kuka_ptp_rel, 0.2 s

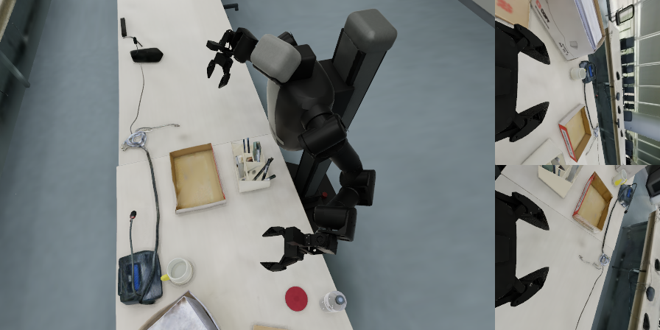R joints 26 -24 -45 -147 33 70 97, 272 -441 227, 53 21 -82, 39 -92 2, 92. L joints 32 7 60 -139 0 45 -76, 271 451 215, 77 -29 -57, -36 -93 0, 92. Camera 379 680 1208, -13 -51 -85, -97 26 0

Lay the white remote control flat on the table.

R: PTP_REL {A1 0.09, A2 0.14, A3 0.39, A4 -0.18, A5 -0.32, A6 -1.01, A7 -0.02}
